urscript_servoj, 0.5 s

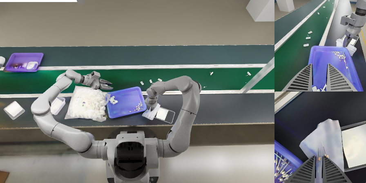R joints 50 -24 -154 -107 -155 3 -37, 447 -162 22, 1 -1 -100, -61 -80 0, 16. L joints -38 68 124 -88 -65 7 -56, 567 174 220, 18 -75 -64, -96 -27 4, 36. Camera -183 -16 1326, 53 -2 -85, -2 -100 1
servoj([0.8754, -0.4160, -2.6880, -1.8750, -2.7030, 0.0496, -0.6537]) # right
rq_move(221) # right
servoj([-0.6641, 1.1907, 2.1707, -1.5272, -1.1429, 0.1157, -0.9837]) # left
rq_move(178) # left

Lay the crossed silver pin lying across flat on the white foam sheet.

servoj([0.9316, -0.4317, -2.6857, -1.9013, -2.6890, 0.0351, -0.6841]) # right
rq_move(218) # right
rq_move(177) # left
